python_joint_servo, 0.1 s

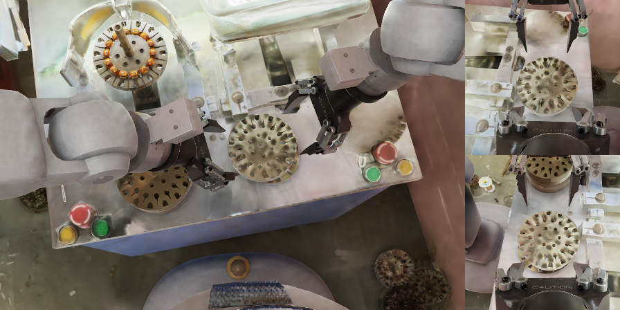R joints -105 -48 59 115 62 -10 -43, 347 -103 77, -10 40 -91, 97 24 0, 77. L joints 110 50 -66 -132 -95 20 0, 318 7 71, 13 -52 -85, -97 -24 0, 77. Camera 126 13 836, 24 -1 -97, -6 -100 0
right.servo_j([-1.829, -0.842, 1.031, 2.008, 1.082, -0.169, -0.743])
right.gripper.move(0.077)
left.servo_j([1.925, 0.866, -1.154, -2.299, -1.665, 0.342, -0.007])
left.gripper.move(0.077)

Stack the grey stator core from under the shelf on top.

right.servo_j([-1.833, -0.837, 1.023, 2.004, 1.072, -0.161, -0.744])
right.gripper.move(0.076)
left.servo_j([1.945, 0.879, -1.157, -2.292, -1.663, 0.333, -0.022])
left.gripper.move(0.076)
